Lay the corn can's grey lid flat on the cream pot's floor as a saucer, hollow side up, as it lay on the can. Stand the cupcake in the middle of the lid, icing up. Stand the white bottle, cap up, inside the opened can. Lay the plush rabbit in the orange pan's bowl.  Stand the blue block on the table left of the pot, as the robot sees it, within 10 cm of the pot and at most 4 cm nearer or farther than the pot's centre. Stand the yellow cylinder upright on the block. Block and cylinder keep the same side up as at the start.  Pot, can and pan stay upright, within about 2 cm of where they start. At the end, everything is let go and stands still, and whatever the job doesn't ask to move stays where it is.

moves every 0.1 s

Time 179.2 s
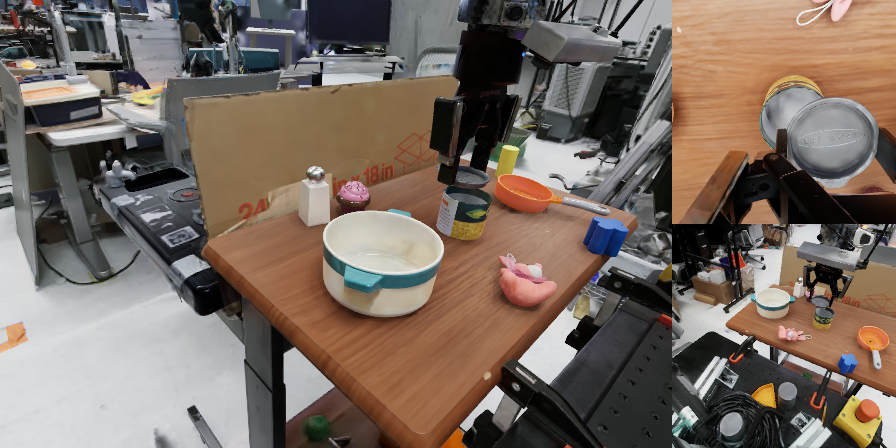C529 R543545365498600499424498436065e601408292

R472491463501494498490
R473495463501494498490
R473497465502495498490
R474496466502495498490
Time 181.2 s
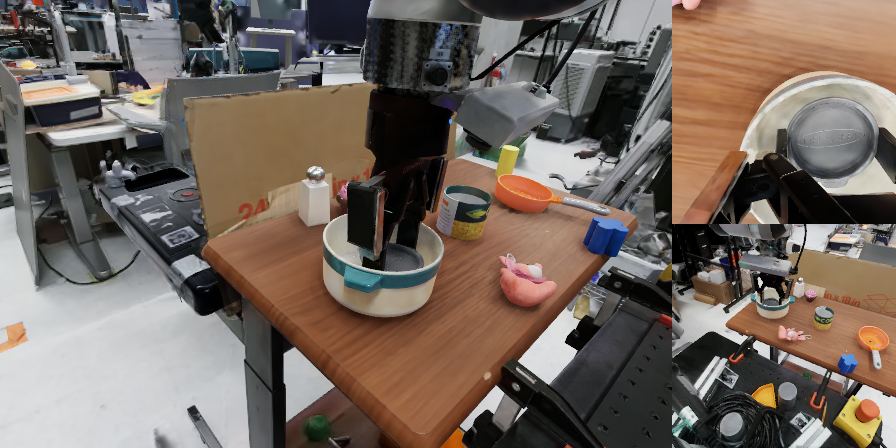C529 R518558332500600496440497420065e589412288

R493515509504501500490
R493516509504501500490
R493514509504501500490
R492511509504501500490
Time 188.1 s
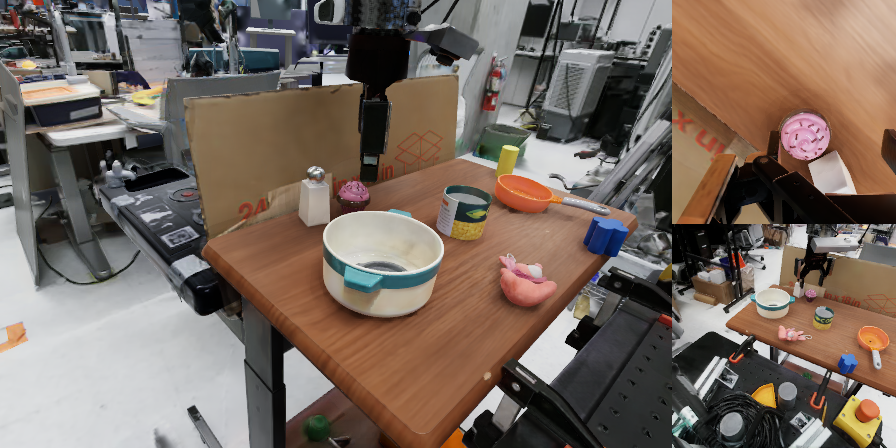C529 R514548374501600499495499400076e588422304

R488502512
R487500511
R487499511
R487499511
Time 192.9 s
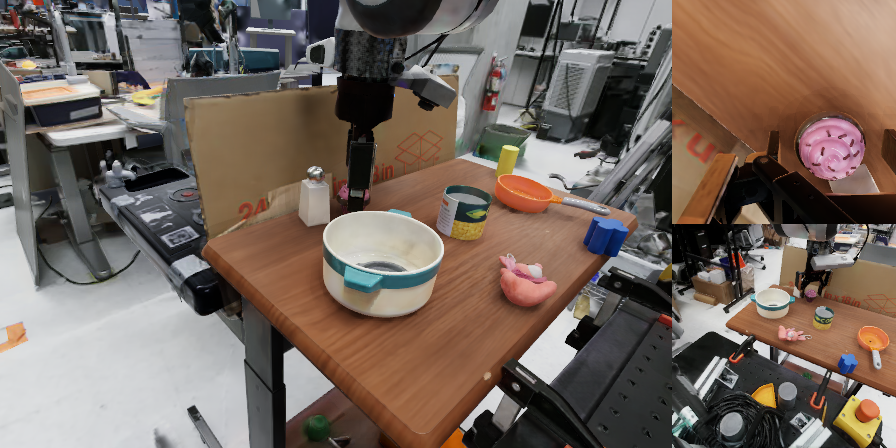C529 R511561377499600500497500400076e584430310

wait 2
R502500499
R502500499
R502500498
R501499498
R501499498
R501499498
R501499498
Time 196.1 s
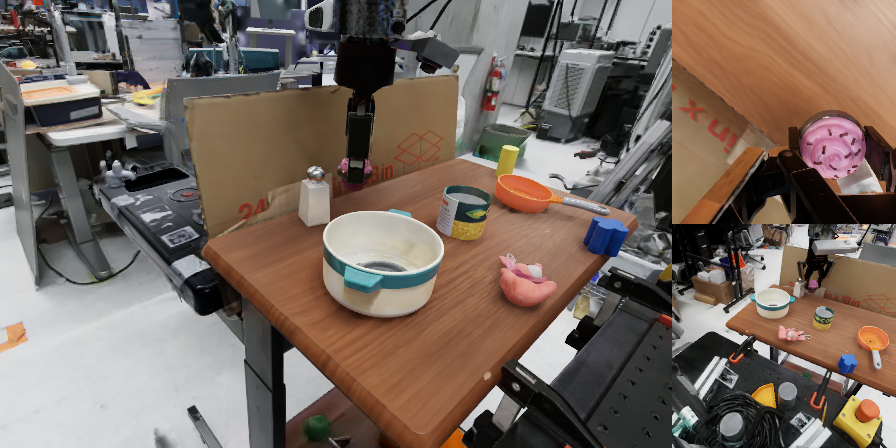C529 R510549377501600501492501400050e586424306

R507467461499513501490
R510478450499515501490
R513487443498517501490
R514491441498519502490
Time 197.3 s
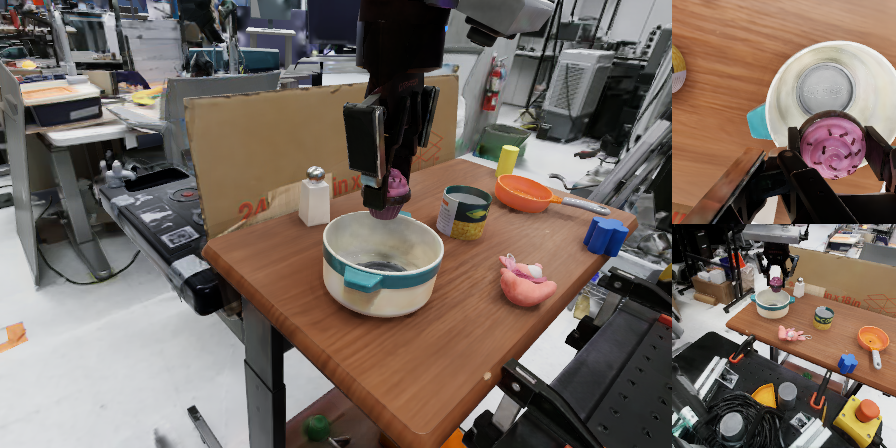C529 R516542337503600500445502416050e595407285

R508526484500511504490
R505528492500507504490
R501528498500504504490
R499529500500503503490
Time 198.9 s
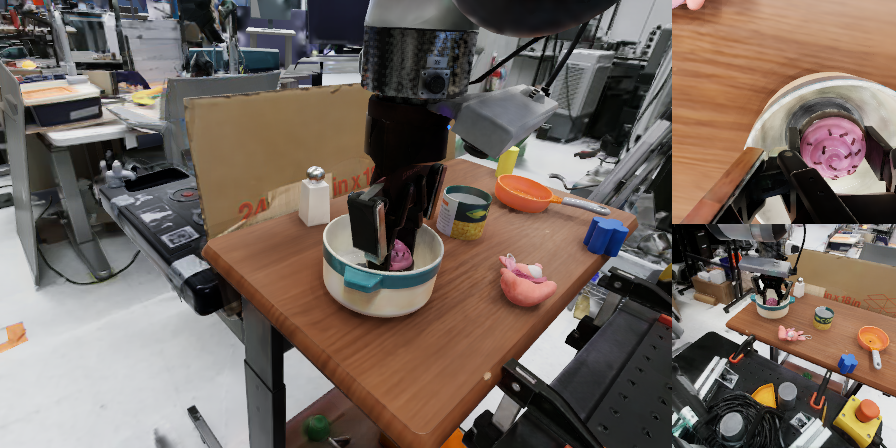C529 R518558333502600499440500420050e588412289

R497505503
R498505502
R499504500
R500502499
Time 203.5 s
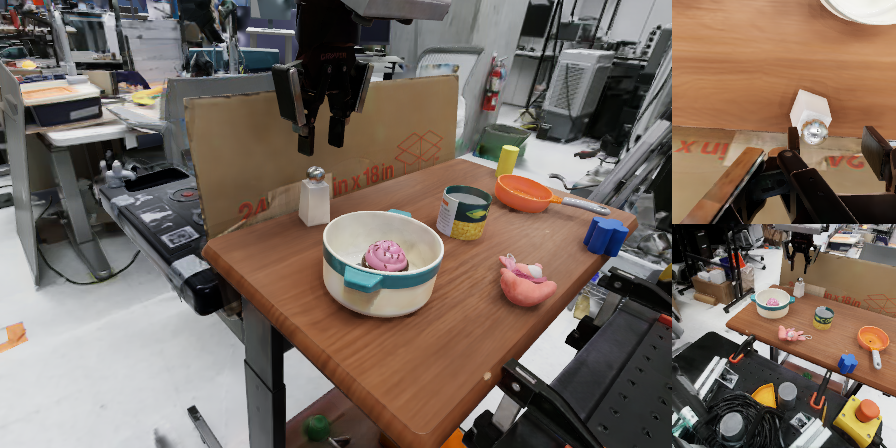C529 R498538368498600502433500426050e582421298

R497507510497500498500
R499507508497500498500
R500507507497500498500
R500507506498501497500
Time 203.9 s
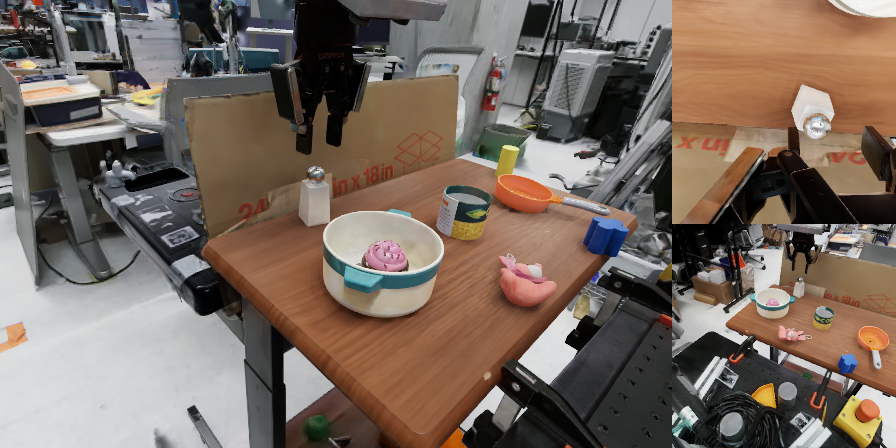C529 R497538369498600502433500426050e582422299

R500507505498501497500
R500507504498501497500
R500506505
R499505504
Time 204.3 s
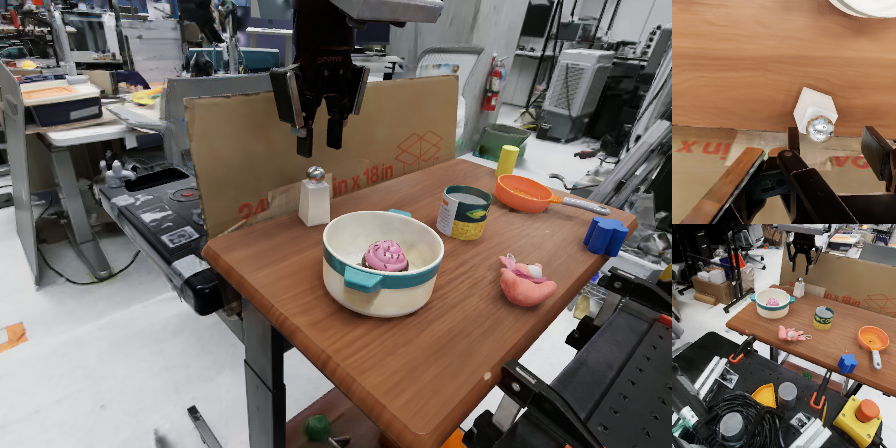C529 R497540369500600500433500426050e581423300

R499502503
hold
hold
R500498498
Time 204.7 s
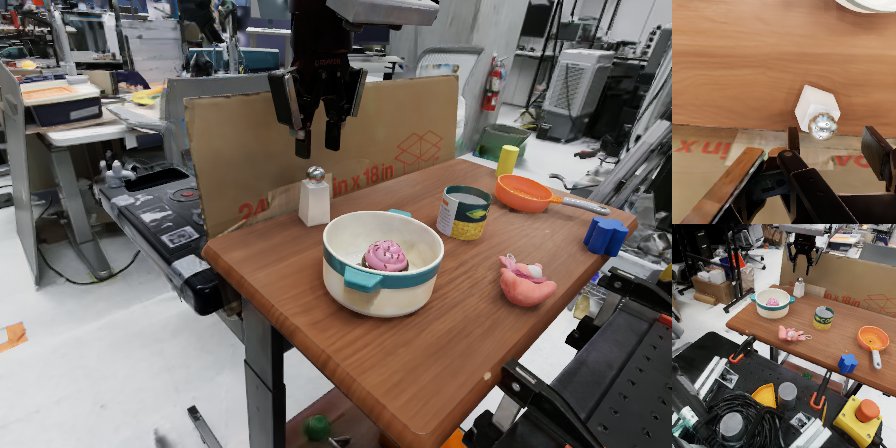C529 R497540370500600499432500426050e580425301

R501499499
R502499499
R503499500
R503499500
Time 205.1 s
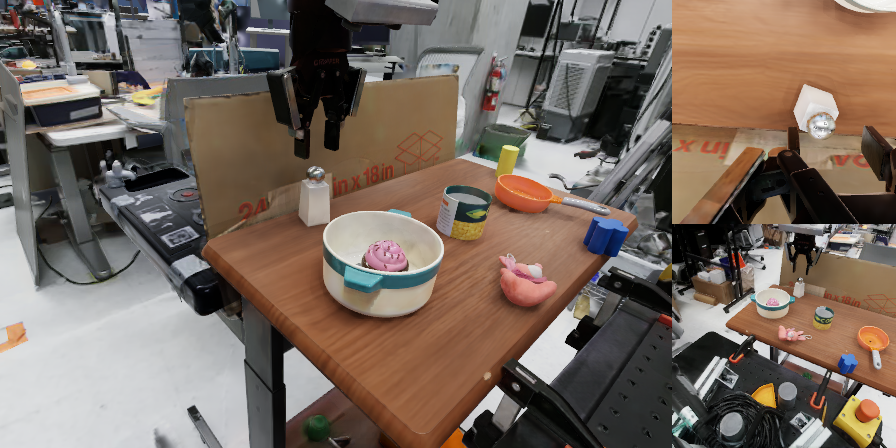C529 R497540370500600500432500426050e580425301

R503499499
R502499499
R502499498
R502499498
R502499498
R502499499
R502499499
R502499499
R502499499
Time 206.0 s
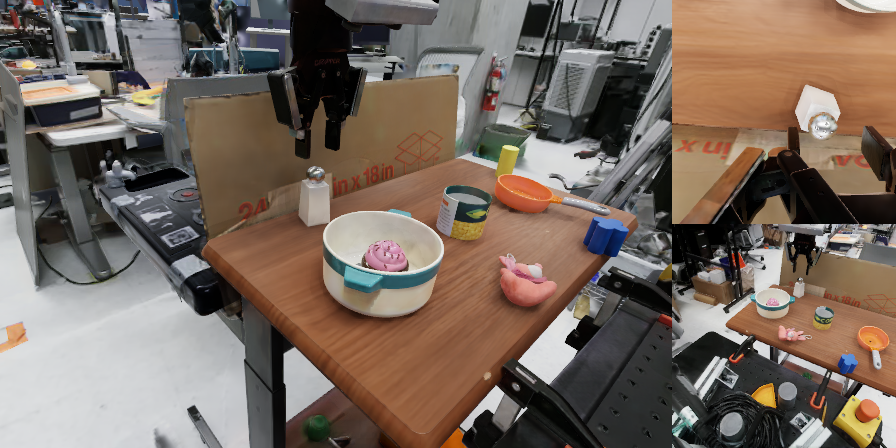C529 R497540370500600500432500426050e580424301

R501499499
hold
R498507502
R496514504
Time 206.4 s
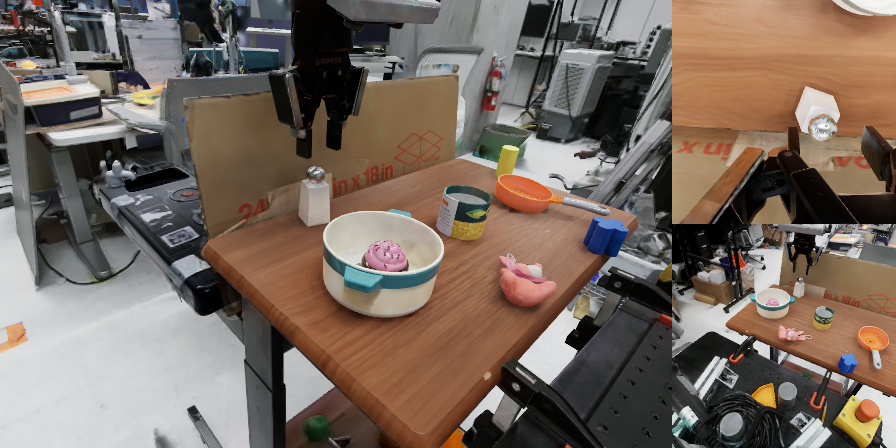C529 R497540370501600500432500426050e581424300

R495515504
R494519505
R493520506
R492520507
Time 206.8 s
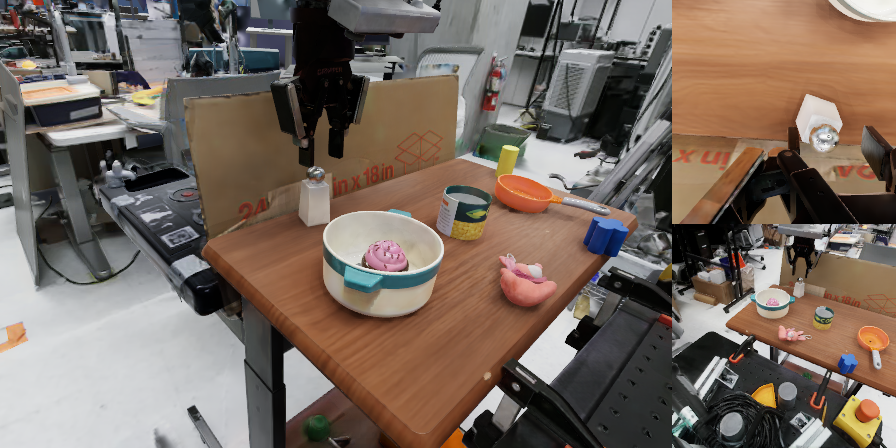C529 R498543369502600499432500426050e580425301

R491520508
R491518508
R492517508
R492517507
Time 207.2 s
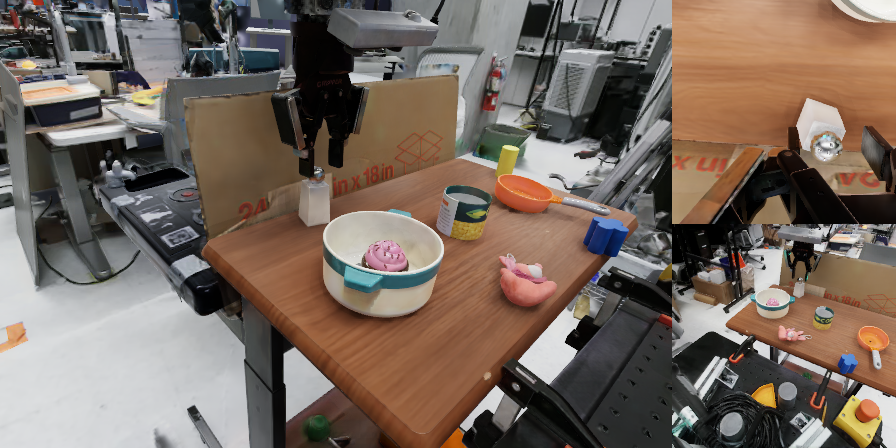C529 R498546369502600498432500426050e579426302

R493516507
R493513507
R493511507
R493509507
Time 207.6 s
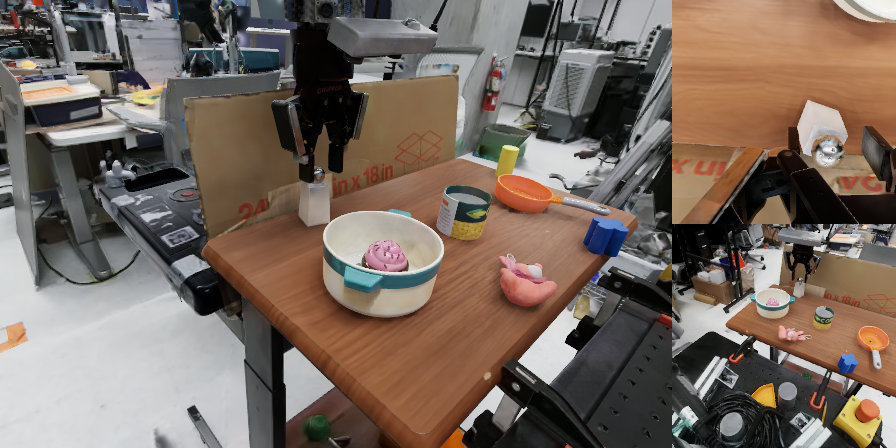C529 R498548369502600498432500426050e579427302

R493508507
R493508507
R494508506
R495506505
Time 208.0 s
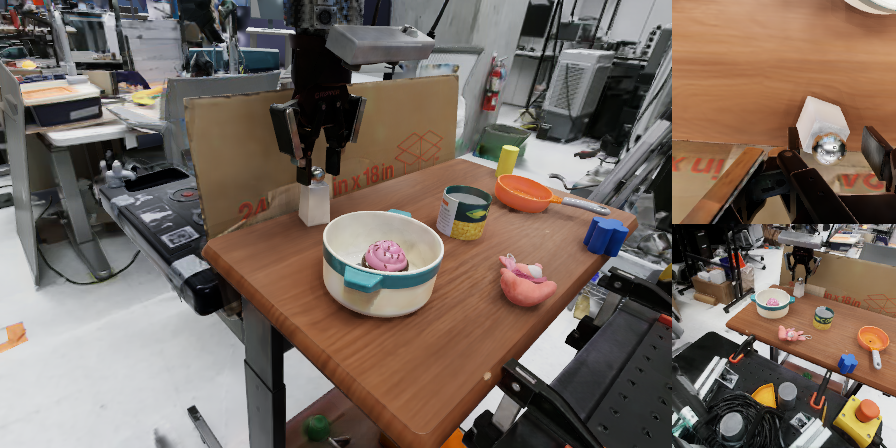C529 R497550370501600500432500426050e578428302

R496503504
R497500503
R497498503
R498498502
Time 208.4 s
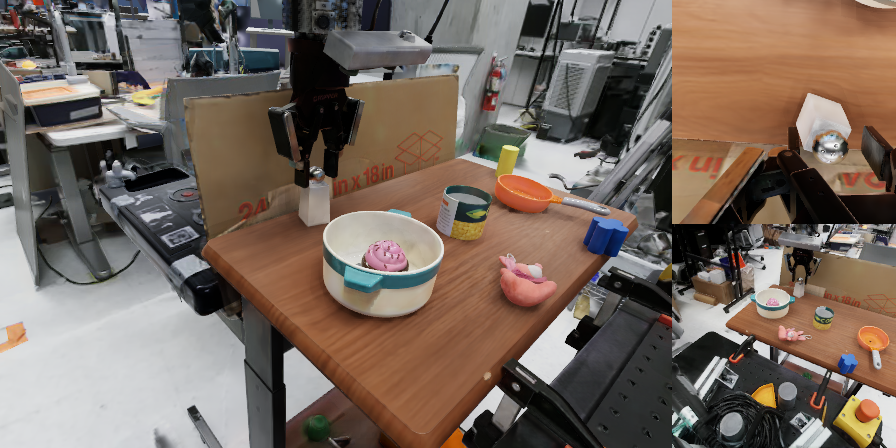C529 R496550370500600500432500426050e578429303

hold
hold
hold
hold
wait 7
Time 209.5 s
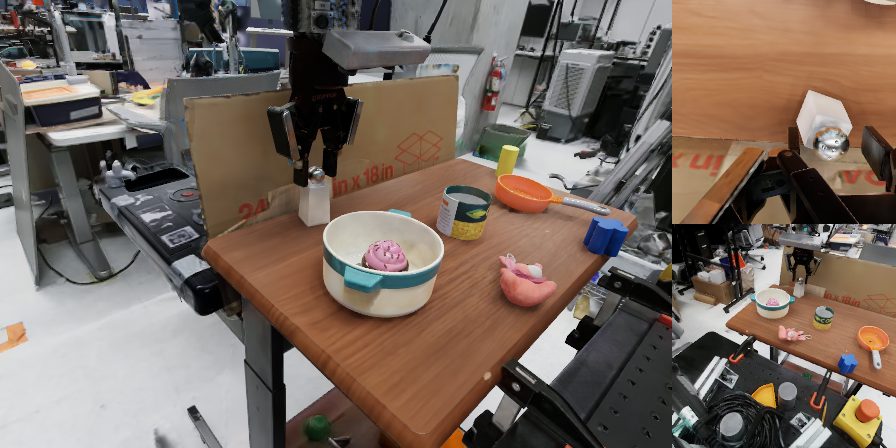C529 R496550371500600500432500426050e578429303

R501499499499500500460
R501499499500500500460
R500499500500500500460
R500499499500500500462
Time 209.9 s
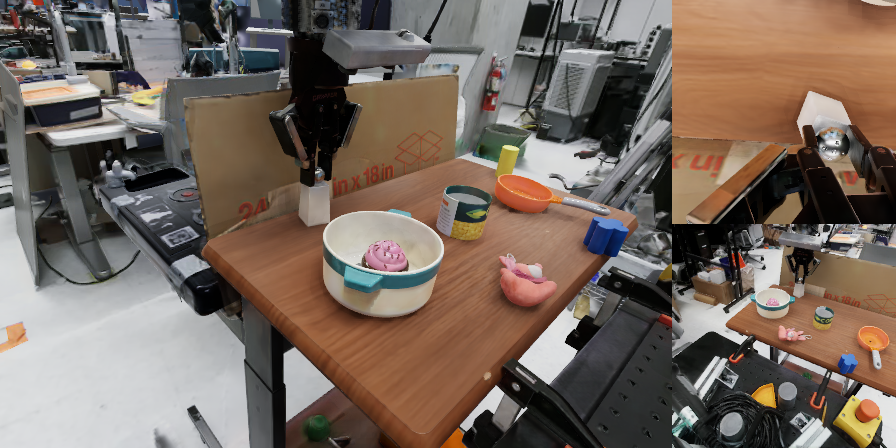C529 R496550371500600500432500427027e578429303

R500499499500500500472
R500500499500500500475
R500500499500500500475
R500500499500500500475
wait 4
R502491499
R503481498
R503468498
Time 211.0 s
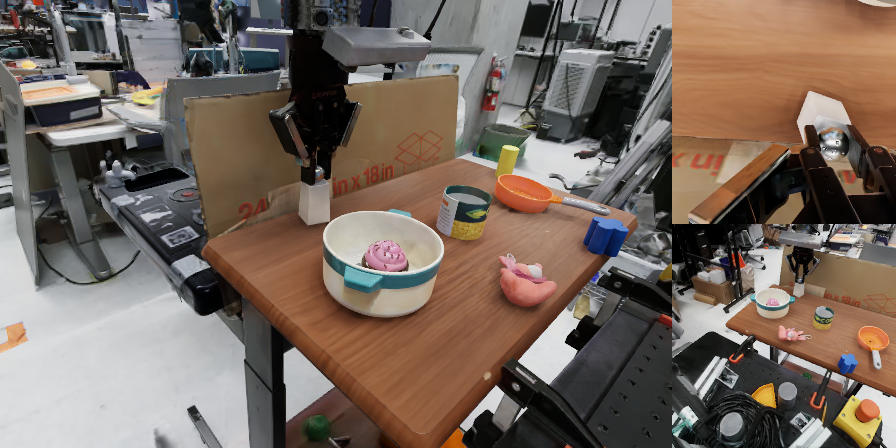C529 R496549371500600500432500426025e578428302

R503456499
R510452499500505501490
R518453499500509501490
R530464498499512501490
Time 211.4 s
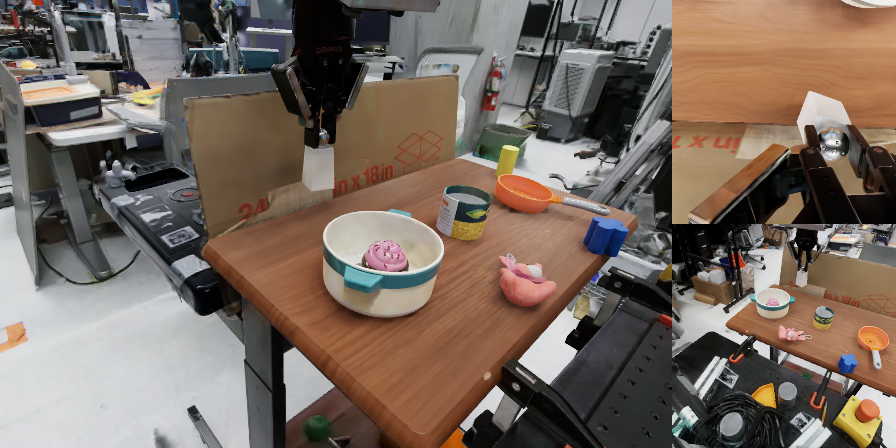C529 R498536372501600501429501430025e582423300

R541474495499514501490
R549484491498515501490
R552489489498517502490
R552491488498517502490
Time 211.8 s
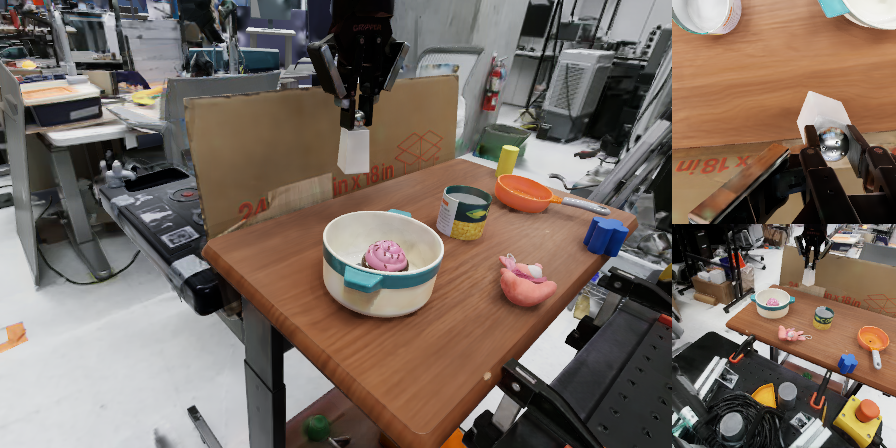C529 R510531373503600501419503441025e588416296

R551491489499518503490
R550491490499518504490
R549492490500519505490
R548492490500519505490
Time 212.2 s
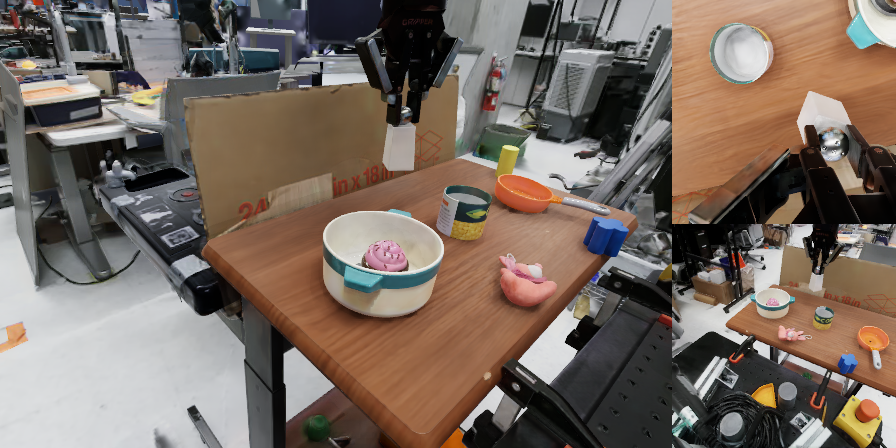C529 R525529372504600499410504457025e594411292

R548492490501518505490
R547492490501517505490
R547493490501517505490
R544500491501516505490
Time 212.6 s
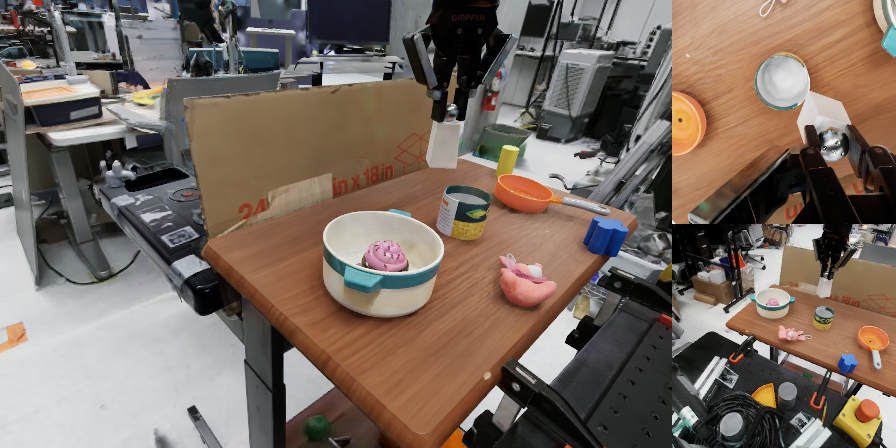C529 R539527372504600499404504473025e601406289

R538507491501514505490
R527509492501510505490
R517514492501508505490
R510515493501507504490
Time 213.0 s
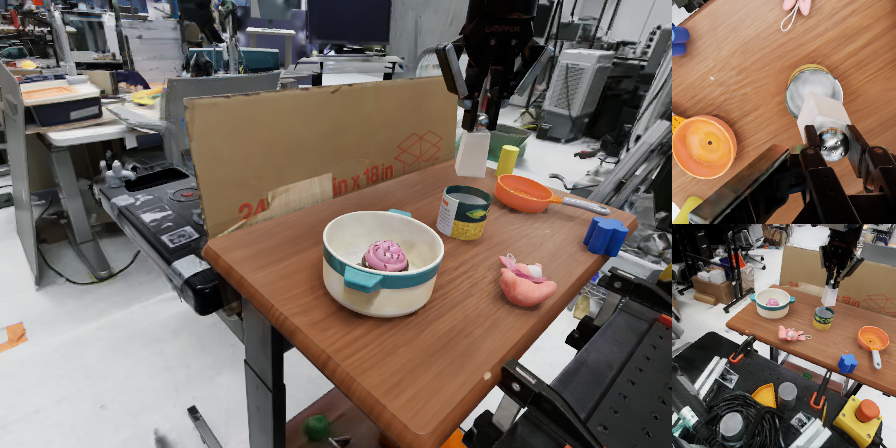C529 R548530371504600499402503482025e605404287

R505512494501506504490
R503512496501504504490
R501512498501503504490
R501513499501502504490
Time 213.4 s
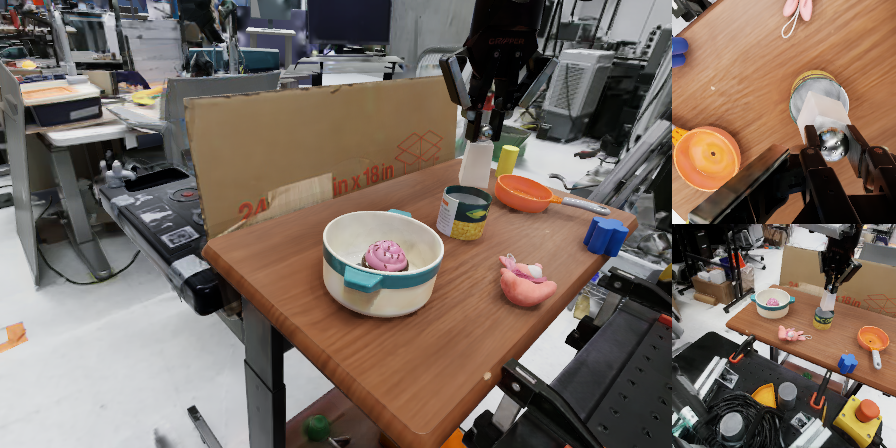C529 R549532370503600499401503485025e605404287

R500512500501502504490
R500513500501502504490
R500513501501502504490
R500514501501501504490
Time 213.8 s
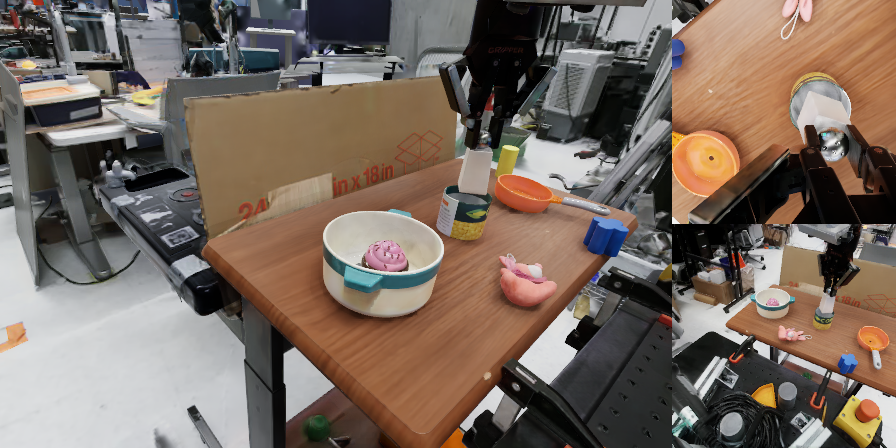C529 R549535369503600499401503486025e604405287

R500512501501501503490
R500509501501501503490
R499507501501501504490
R499505501501501504490
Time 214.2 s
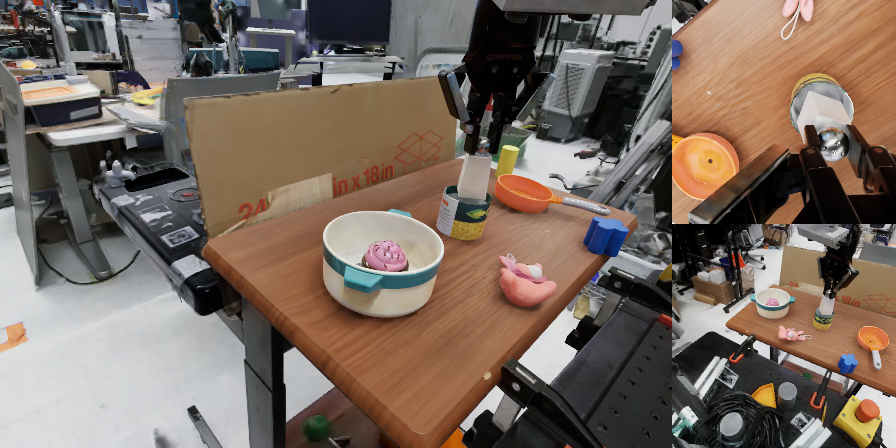C529 R549536369503600499401503486025e604405288

R499504501501501504490
R499505501501501503490
R500504500
R500503499
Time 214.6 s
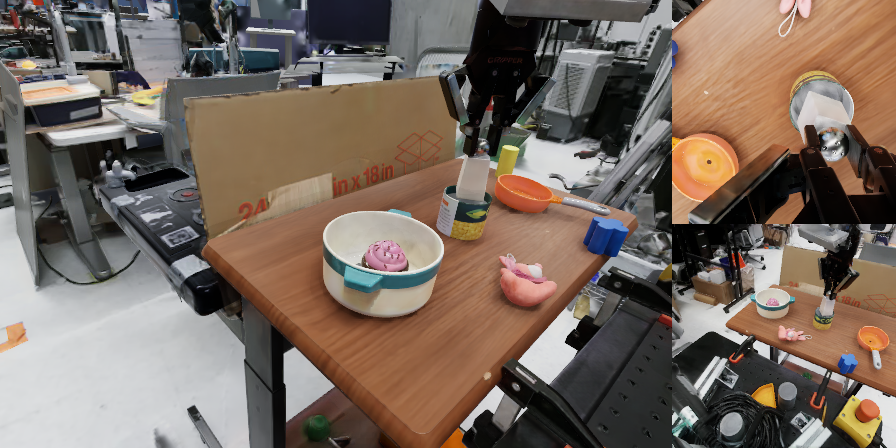C529 R549537370501600500401501488025e604405288

hold
hold
hold
hold
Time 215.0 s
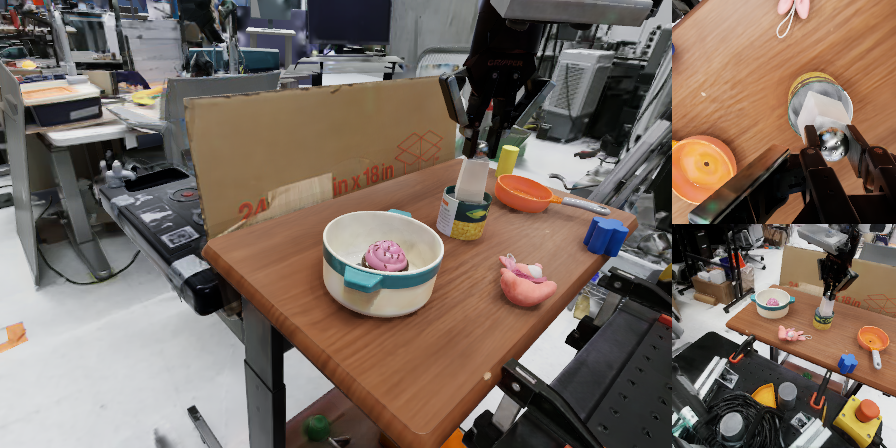C529 R549538370500600500401500487025e604405288

R499505501
R498511503
R498517503
R499520502
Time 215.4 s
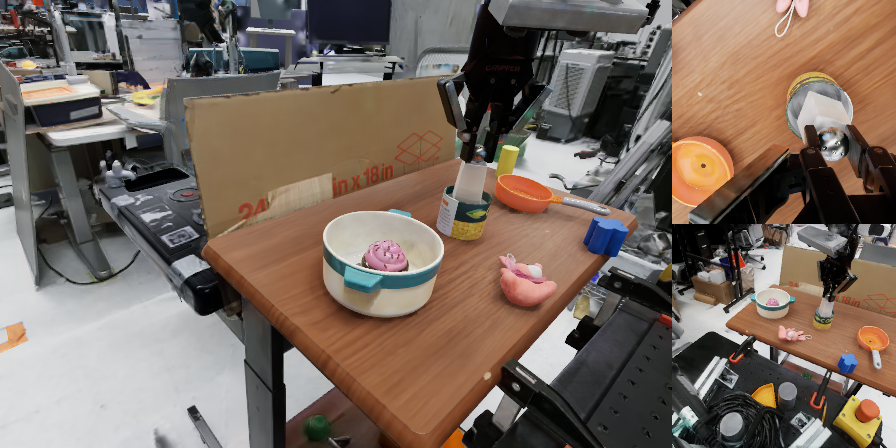C529 R549540370500600500401500487025e603406289

R499518502
R500515501
R500512501
R500511500
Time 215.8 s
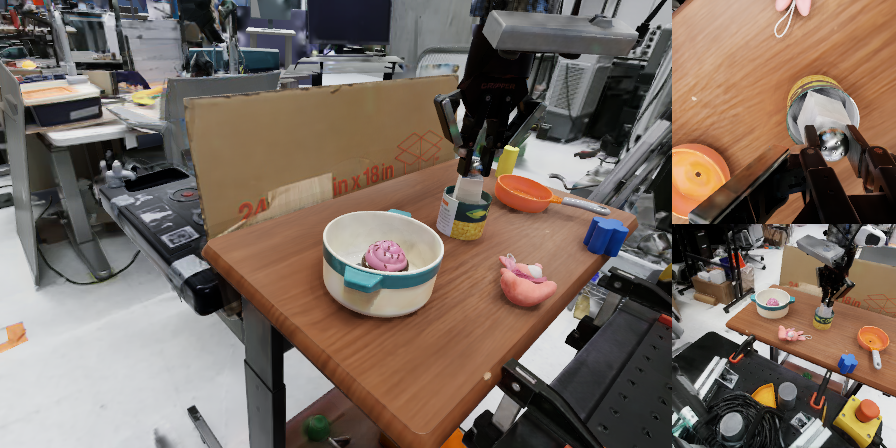C529 R549544370500600500401500487025e601407291

R500509500
R500510499
R501510499
R501508499
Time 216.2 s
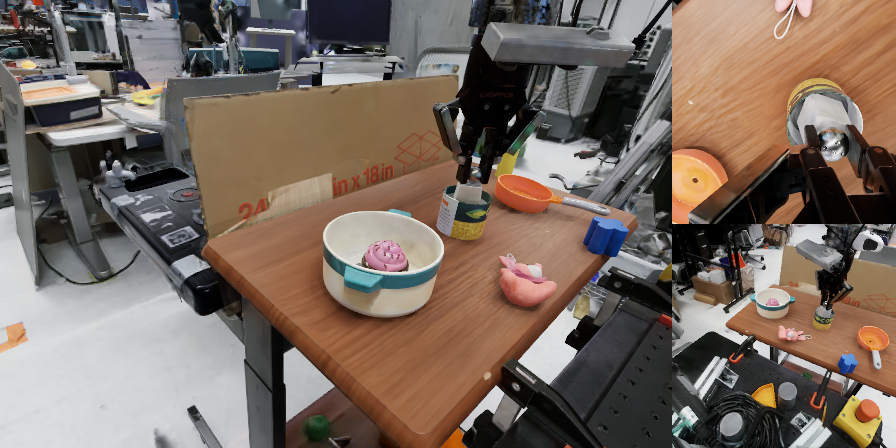C529 R549547369500600500401500487025e600408292

R501505500
R500503501
hold
hold
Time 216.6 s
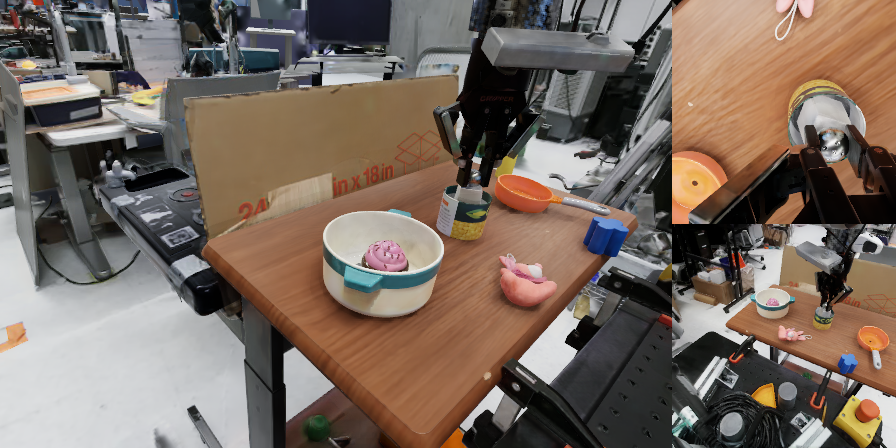C529 R549547369500600500401500487025e600408293

R500501501500500500523
R500501501500500500523
R500501501500500500523
R499501500500500500516
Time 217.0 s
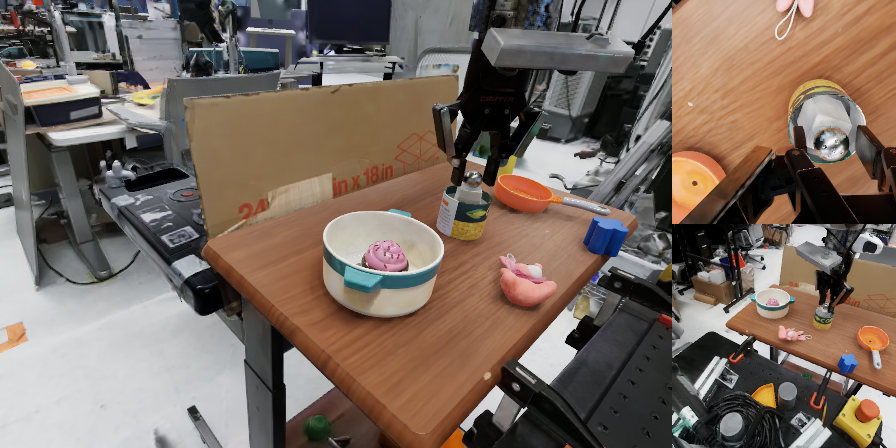C529 R549548369500600500401500487045e600408293

R499501500500500500506
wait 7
R501491499
R502482498
R503470493500503500500
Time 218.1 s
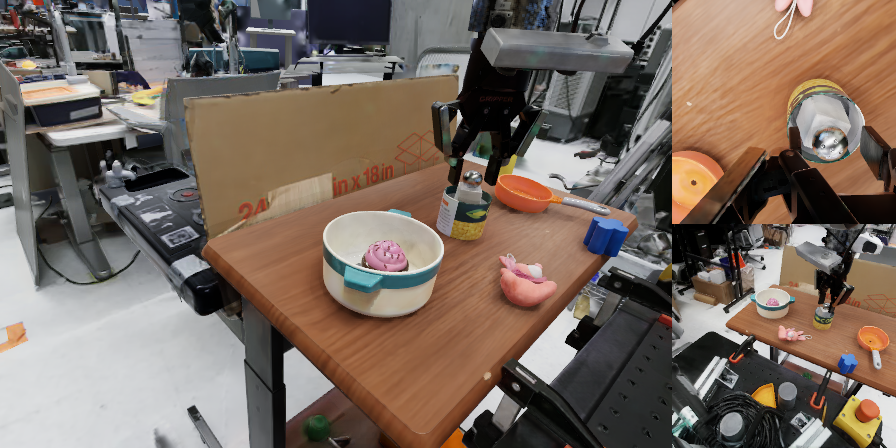C529 R548547370500600501401500487048e600408292

R504460487500505500500
R508461473499509499522
R513467461498512499522
R517479450498514498520
